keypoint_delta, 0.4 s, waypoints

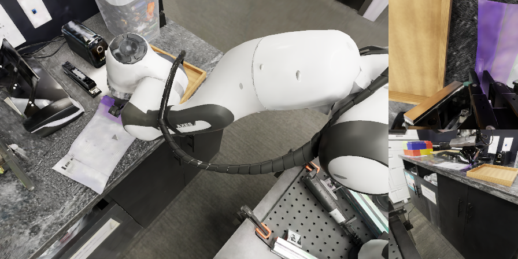R -219 672 461, -28 93 25, -45 11 -89, 8. Camera 715, 0 87 49, 100 0 0

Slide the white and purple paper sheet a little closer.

R499516503491499494498497507
